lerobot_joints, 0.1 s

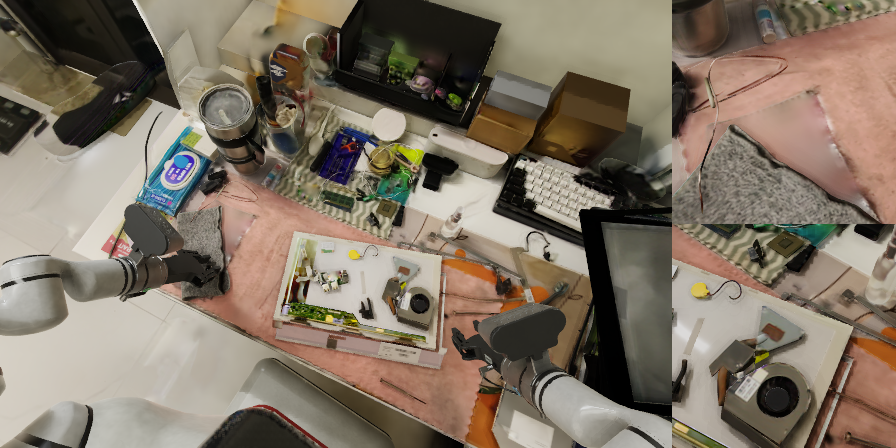R joints 42 65 -152 -105 -120 -34 198, 345 -152 80, 31 35 -88, 76 -65 0, 35. L joints 23 -63 131 114 156 24 -210, 204 346 26, 47 -11 -88, -23 -97 0, 27. Camera 159 16 752, 33 20 -92, 52 -86 0
{"right_j1.pos": 42.0, "right_j2.pos": 65.0, "right_j3.pos": -152.2, "right_j4.pos": -104.9, "right_j5.pos": -120.4, "right_j6.pos": -34.0, "right_j7.pos": 198.4, "right_grip.pos": 57, "left_j1.pos": 23.3, "left_j2.pos": -62.8, "left_j3.pos": 130.5, "left_j4.pos": 114.0, "left_j5.pos": 155.9, "left_j6.pos": 24.1, "left_j7.pos": -210.1, "left_grip.pos": 43}

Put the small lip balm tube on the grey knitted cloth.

{"right_j1.pos": 42.0, "right_j2.pos": 65.0, "right_j3.pos": -152.2, "right_j4.pos": -104.9, "right_j5.pos": -120.4, "right_j6.pos": -34.0, "right_j7.pos": 198.4, "right_grip.pos": 59, "left_j1.pos": 25.0, "left_j2.pos": -61.3, "left_j3.pos": 127.4, "left_j4.pos": 116.3, "left_j5.pos": 155.9, "left_j6.pos": 22.9, "left_j7.pos": -211.1, "left_grip.pos": 46}
